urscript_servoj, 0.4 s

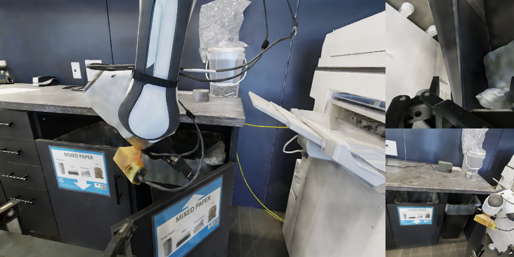R joints -48 40 36 -137 -131 137 142, 499 -101 -141, 45 -40 -80, 65 76 -1, 88. Camera 13 -235 162, 93 20 -31, 22 -98 2
servoj([-0.8436, 0.6916, 0.6362, -2.3872, -2.2927, 2.3835, 2.4844])
rq_move(0)

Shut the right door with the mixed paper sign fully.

servoj([-0.9546, 0.5899, 0.5842, -2.4199, -2.1596, 2.6031, 2.3116])
